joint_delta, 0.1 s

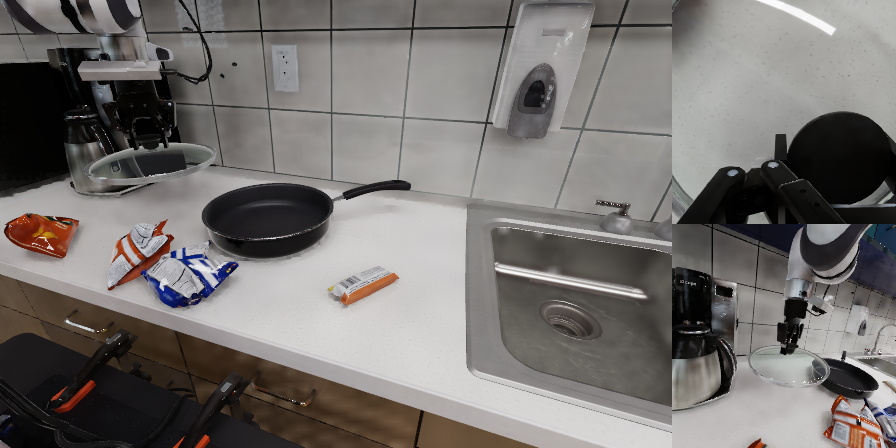R joints 19 24 13 -101 -7 125 -3, 563 333 166, 1 0 -100, -58 82 0, 58. Camera 9 -328 361, 83 31 -47, 35 -94 0

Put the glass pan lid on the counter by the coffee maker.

R524576498561486508525459
